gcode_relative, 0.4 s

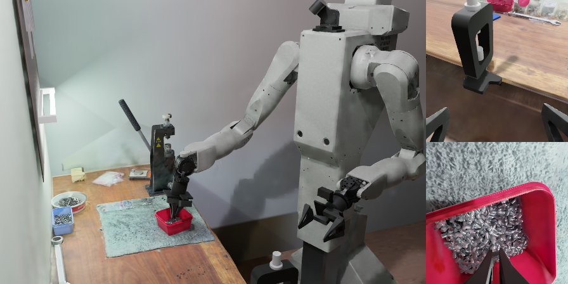R 576 -300 56, 24 -4 -97, 90 -35 24, 7. L 445 238 178, 92 -1 -38, -1 -100 2, 89. Base. Head -58 50. Camera 1435 879 886, -63 -70 -34, -74 67 0

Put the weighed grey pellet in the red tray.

T1 G91 G1 X-0.3 Y6.9 Z-17.1 A0.5 B0.2 C-0.2 S1.3
